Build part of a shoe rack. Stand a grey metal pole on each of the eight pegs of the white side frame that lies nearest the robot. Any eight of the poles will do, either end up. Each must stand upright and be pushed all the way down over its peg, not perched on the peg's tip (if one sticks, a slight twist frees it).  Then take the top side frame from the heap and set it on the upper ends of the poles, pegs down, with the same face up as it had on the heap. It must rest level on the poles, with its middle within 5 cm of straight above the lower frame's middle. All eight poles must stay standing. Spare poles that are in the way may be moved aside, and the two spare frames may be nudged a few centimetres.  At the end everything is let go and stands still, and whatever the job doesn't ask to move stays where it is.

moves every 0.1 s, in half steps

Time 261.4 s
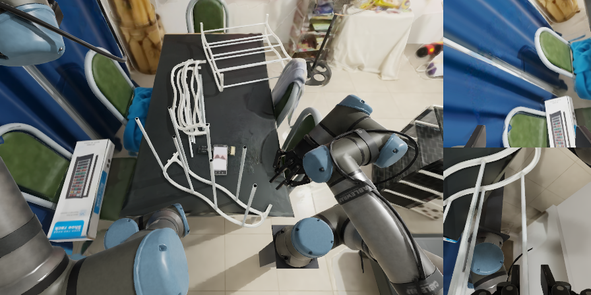C559 R538665315444571458559500420025 L394560367446565553578563502087

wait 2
R498500506502498501500
R496500522508496502500
R488500549514490502500
R482498578522486502500
R473500604531480500500
R466504630537476500500
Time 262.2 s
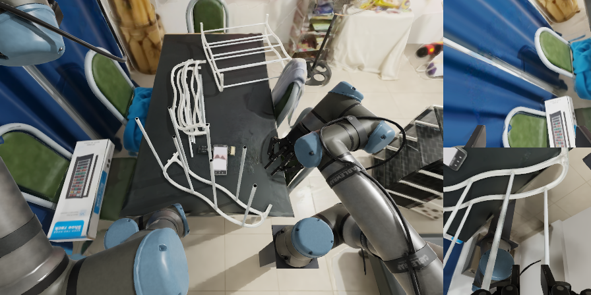C559 R536665327446575463565511425025 L394560367446565553578563502087

R457510654544472500500
R448516677548468501500
R439524695552466500500
R428534712554464499500
R420544725557462497500
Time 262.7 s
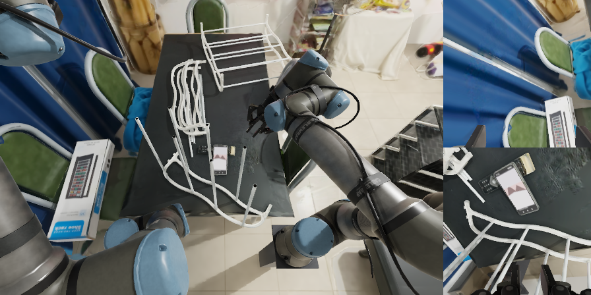C559 R523669367453586482581535453025 L394560367446565553578563502087

R411556733559462496500
R406566737560462494500
R402578736560462492500
R399588731561462490500
R399598719560464488500
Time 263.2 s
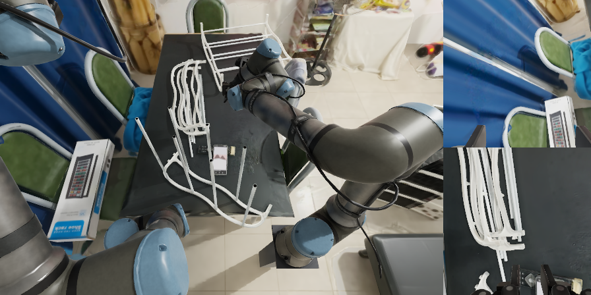C559 R499687426459590515591541503025 L394560367446565553578563502087

R400604707558468487500
R405610689556470485500
R412614671554472486500
R421614648550476485500
R431610626544480485500
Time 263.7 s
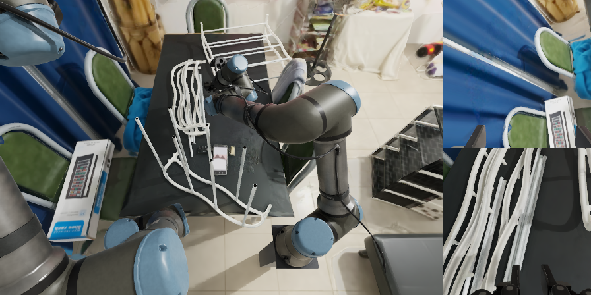C559 R479711466462582543590522538025 L394560367446565553578563502087

R439602605540482484500
R451594586535484487500
R460582568530488490500
R471570550525492493500
R480552534519494493500
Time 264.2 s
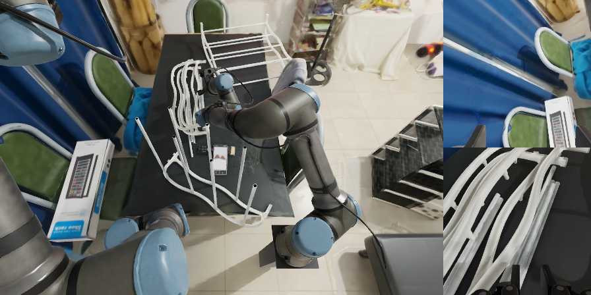C559 R470729482463573558587505549025 L394560367446565553578563502087

R488534520510496494500
R495516509
R499506502
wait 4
R499502502
R499504502
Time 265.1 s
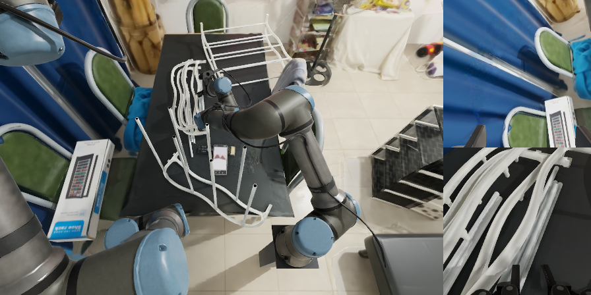C559 R468733485464571560586500551025 L394560367446565553578563502087

R499506504
R499506504
R499504504
R501504504
R501506504
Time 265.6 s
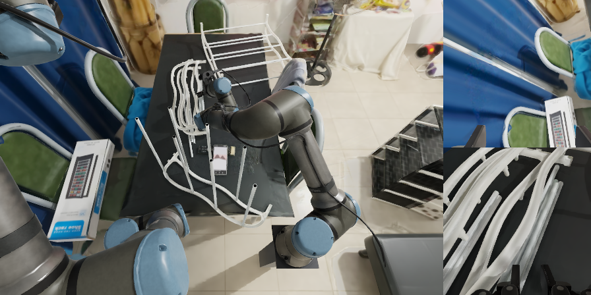C559 R468734485464571560586500551025 L394560367446565553578563502087

R500506506
R499504504
R499504504
R499504504
R499504504
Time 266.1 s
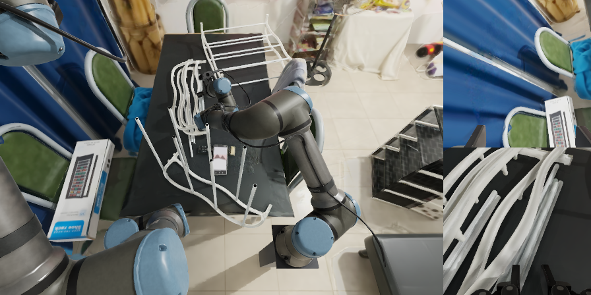C559 R468735486464571560586500551025 L394560367446565553578563502087

R499504502
R500506500
R500506500
R500506500
R500506500
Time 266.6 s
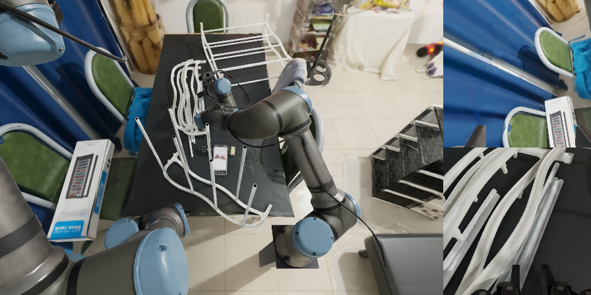C559 R468736486464571560586500551025 L394560367446565553578563502087

R500506500
R500506500
R500508500
R500500500
hold
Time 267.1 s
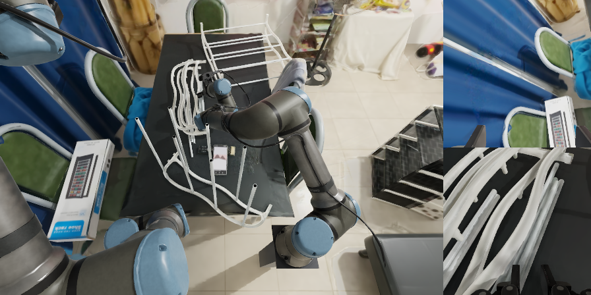C559 R468736486464571561586500551025 L394560367446565553578563502087

R501498498
R500496500
hold
hold
R499494502
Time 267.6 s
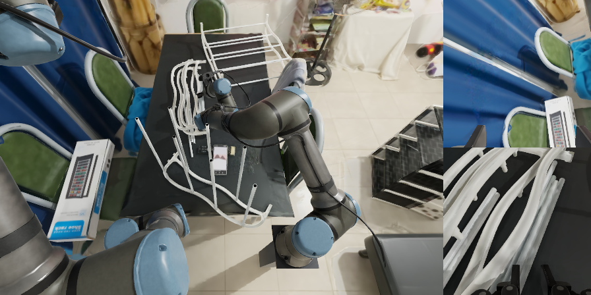C559 R468737486464571560586500551025 L394560367446565553578563502087

R502496501
R502498501
R504502501
R504502501
R506502502
R506502500
R506502500
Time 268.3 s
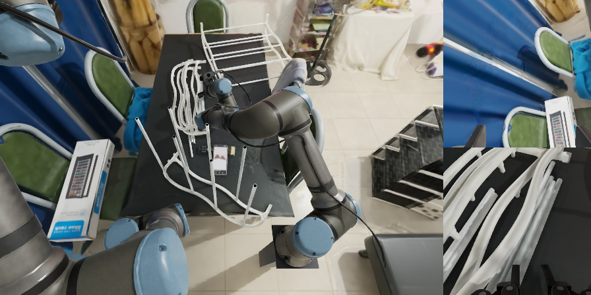C559 R469736487464571560586500551025 L394560367446565553578563502087

R506502500
R506500502
R506500502
R506500500
R506500500
